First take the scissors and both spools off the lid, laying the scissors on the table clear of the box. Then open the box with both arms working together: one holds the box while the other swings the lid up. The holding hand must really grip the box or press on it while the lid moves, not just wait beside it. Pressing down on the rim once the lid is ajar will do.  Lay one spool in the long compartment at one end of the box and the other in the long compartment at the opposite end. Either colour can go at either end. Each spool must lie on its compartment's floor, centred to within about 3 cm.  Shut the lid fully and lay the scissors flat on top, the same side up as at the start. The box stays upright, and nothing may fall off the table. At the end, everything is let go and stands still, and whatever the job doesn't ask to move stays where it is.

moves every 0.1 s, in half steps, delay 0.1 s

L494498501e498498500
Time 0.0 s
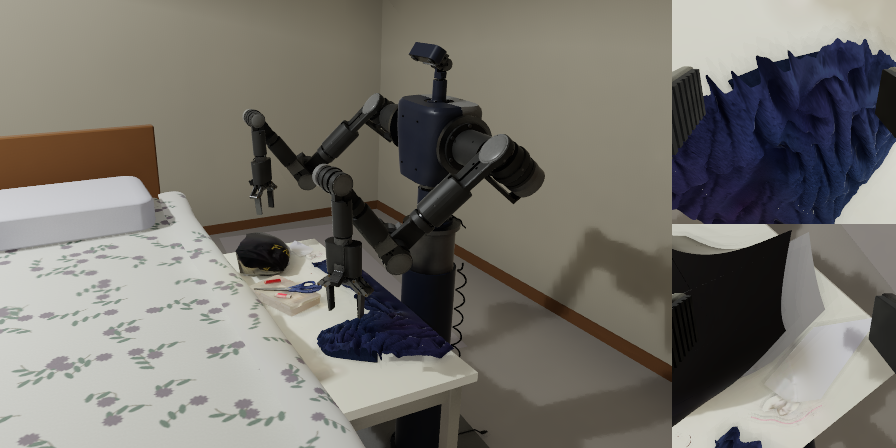C520 R437684788505600500543498590076e475660819 L505684591504600503415502552074e539660625

L473496507498502502500e496496500
R500498504 L449492515495504507500e492492499
L426488524493506509500e488488499
L409484537493506511500e484482498
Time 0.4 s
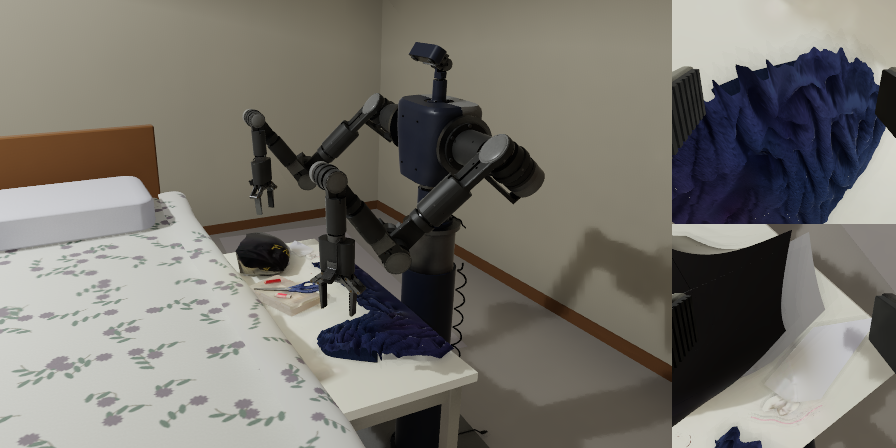C520 R437684788505600500543498590076e475660819 L498683593501600500415501553074e538658625

L397480553493506511500e480478498
L388480570493508511500e478472498
L388484590495508513500e476470498
L396488605499506510500e476470498
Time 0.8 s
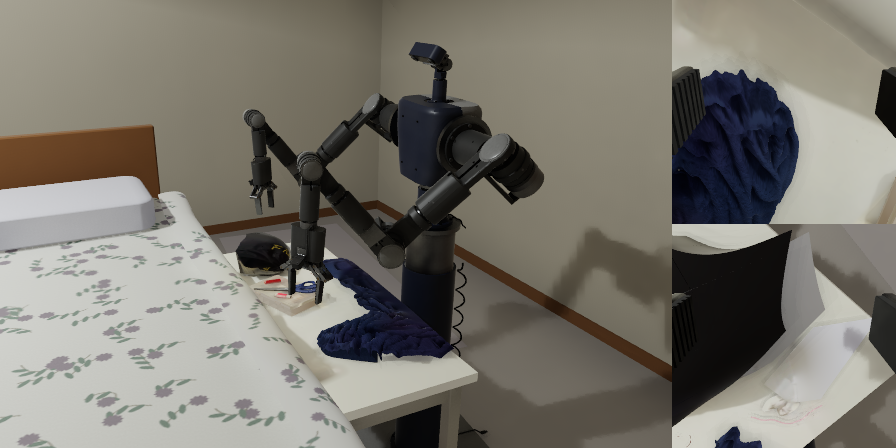C520 R437684788505600500543498590076e475660819 L473679607491600495418495557074e533653624

L408494620501504508500e474466499
L423502628501502506500e474464501
L441514633502498502500e476464502
L461524631504494498500e476462504
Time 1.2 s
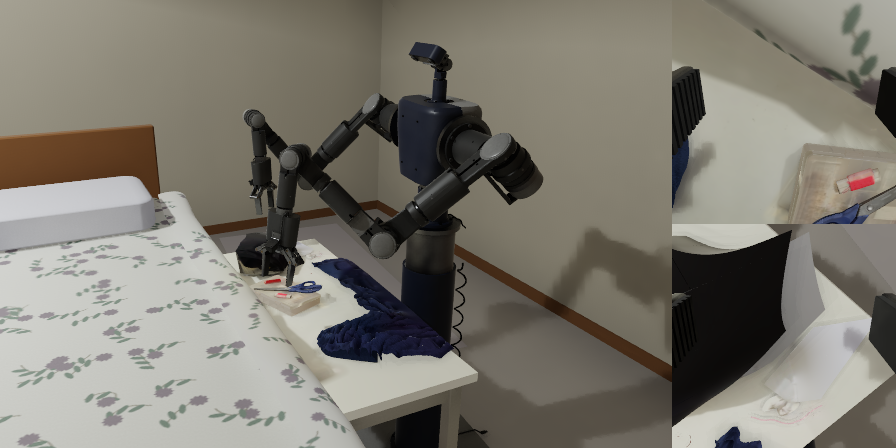C520 R437684788505600500543498590076e475660819 L457680630487599497418491557074e529647623

L478532623503492494500e477462506
L493540611503490492500e479464506
L504544598503486492500e483468508
L512544581501484490500e485470508
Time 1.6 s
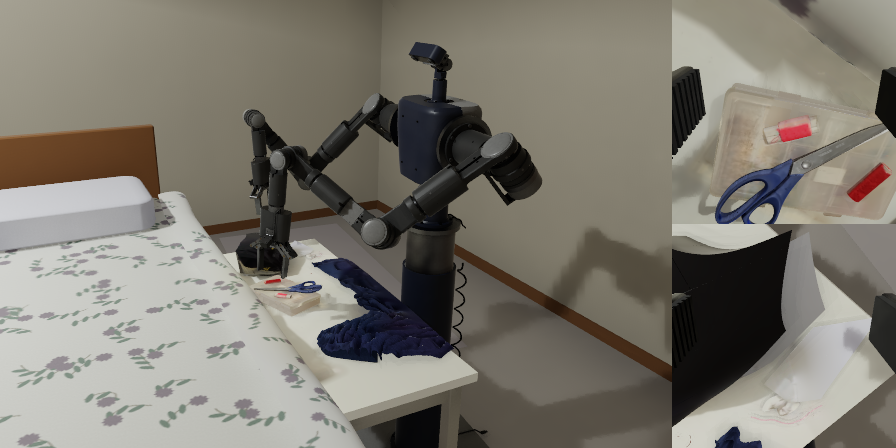C520 R437684788505600500543498590076e475660819 L453687655491600500413492550074e525640624

L517544565501482490500e485472508
L515538551499482492500e489476507
L516532537499486492500e491480507
L513524525499490494500e493484507
